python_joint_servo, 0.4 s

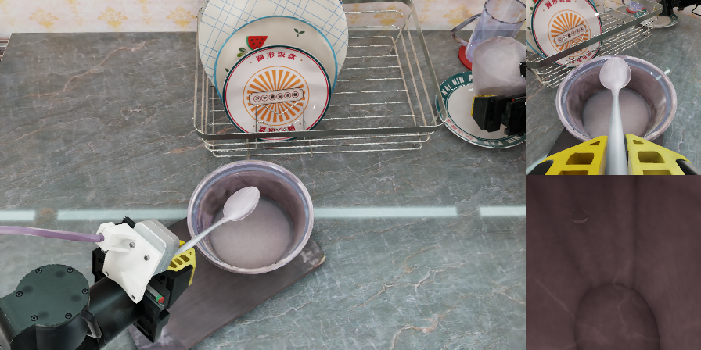R joints -20 126 72 23 -30 -17, 550 -413 58, 87 22 -45, 25 -97 0, 79. L joints -46 39 20 -2 -9 -2, 209 102 178, 72 -59 -36, -64 -77 -1, 9. Camera -9 5 707, 52 0 -85, 0 -100 0
right.servo_j([-0.354, 2.205, 1.262, 0.396, -0.531, -0.296])
right.gripper.move(0.079)
left.servo_j([-0.798, 0.682, 0.352, -0.036, -0.153, -0.037])
left.gripper.move(0.009)

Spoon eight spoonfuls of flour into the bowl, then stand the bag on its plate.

right.servo_j([-0.354, 2.220, 1.221, 0.424, -0.539, -0.316])
right.gripper.move(0.039)
left.gripper.move(0.000)
